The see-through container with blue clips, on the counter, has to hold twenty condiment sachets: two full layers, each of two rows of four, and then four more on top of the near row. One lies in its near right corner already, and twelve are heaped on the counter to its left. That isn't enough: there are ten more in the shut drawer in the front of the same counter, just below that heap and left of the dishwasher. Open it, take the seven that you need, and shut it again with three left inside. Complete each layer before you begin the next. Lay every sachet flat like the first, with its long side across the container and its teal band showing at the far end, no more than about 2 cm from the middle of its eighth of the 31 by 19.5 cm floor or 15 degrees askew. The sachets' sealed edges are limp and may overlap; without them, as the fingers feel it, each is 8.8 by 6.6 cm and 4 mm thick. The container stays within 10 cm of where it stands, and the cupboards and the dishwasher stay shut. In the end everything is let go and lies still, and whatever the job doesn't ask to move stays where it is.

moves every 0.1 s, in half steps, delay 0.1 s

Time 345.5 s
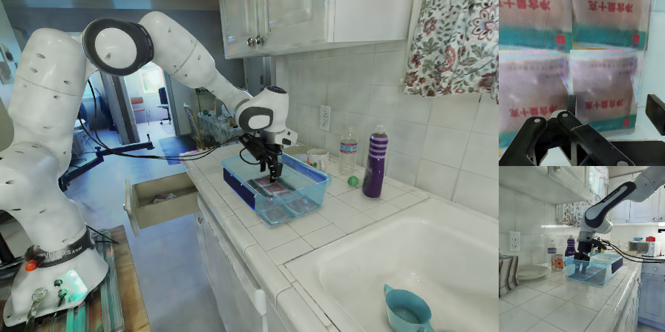C523 R510603468490597523456475586071e425484397

R482356456
R474340452
R442354479500506500517
R414376509498512501517
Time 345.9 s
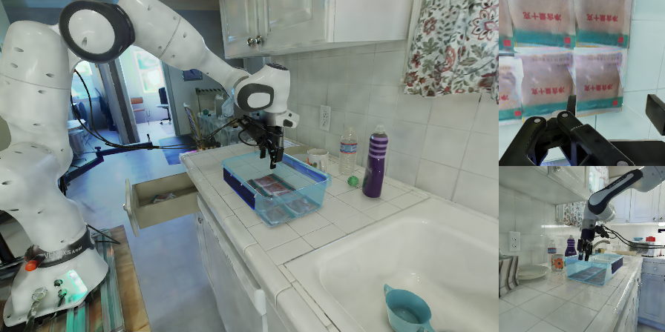C523 R510584462490597523456475586072e418478394

R397424537498518504514
R394464554496522505505
R400490559496524505500
R429500542498520504500
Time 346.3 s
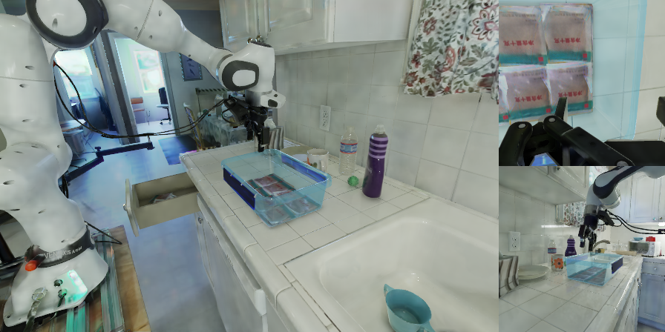C523 R497571468489597522461476589088e408471392

R439500542498520501500
R441498545500522500500
R434496556499524498500
R446494545499520498500
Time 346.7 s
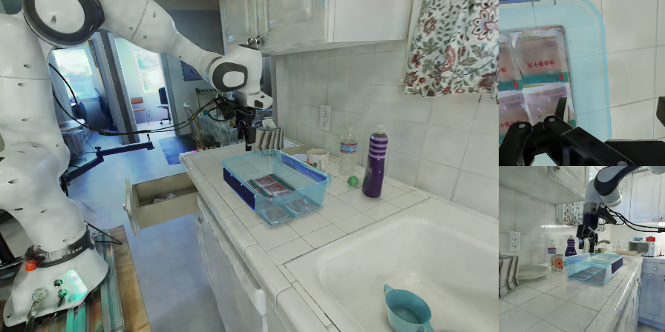C523 R488572475488597520468477592088e404470394

R441494545499520498500
R440494547499522498500
R433494554499524498500
R446494542499520498500
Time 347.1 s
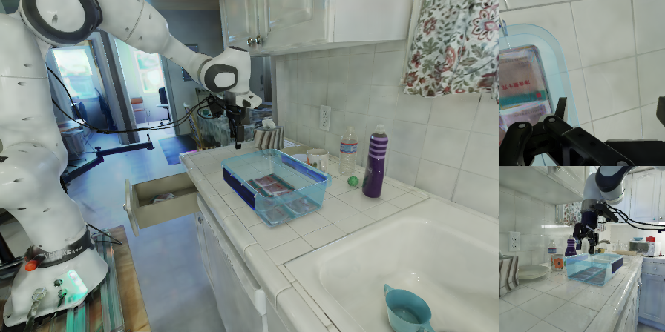C523 R479573484488597520475478594088e401469395

R442496540498520497500
R440498539496522498500
R431502545496524498500
R445500533498520497500
